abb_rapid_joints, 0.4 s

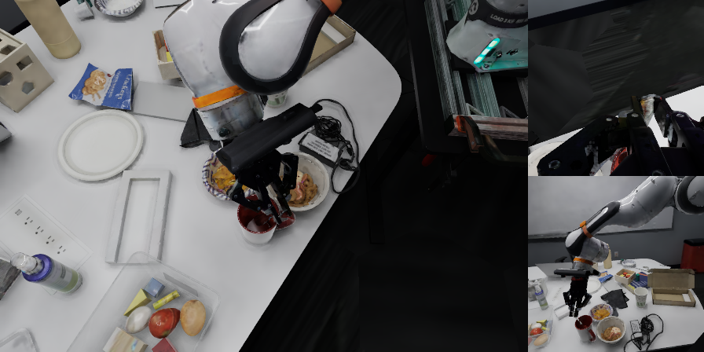R joints 32 44 5 -85 43 117 60, 466 531 223, -45 50 -74, 76 65 -2, 19. Camera 479 749 785, 3 -45 -89, -100 -9 1
MoveAbsJ [32.3,44.1,5.4,-85.1,43.0,117.1,60.1], vmax, fine, tool0;
g_MoveTo 19.1;

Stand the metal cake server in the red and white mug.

MoveAbsJ [33.4,46.7,5.4,-83.7,42.6,119.9,59.6], vmax, fine, tool0;
g_MoveTo 0.0;
